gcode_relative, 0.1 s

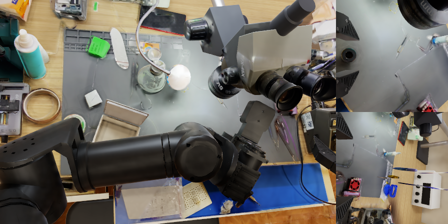R 262 -336 174, 78 22 -59, 26 -96 -1, 100. L 269 -113 63, 37 -21 -91, -49 -87 1, 57. Camera 155 207 719, 26 -27 -93, -7 -96 26

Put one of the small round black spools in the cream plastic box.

T1 G91 G1 X0.0 Y-0.5 Z0.5 A0.0 B0.0 C0.0 S100.0
T2 G91 G1 X0.2 Y-0.5 Z0.3 A0.0 B0.0 C0.0 S55.5
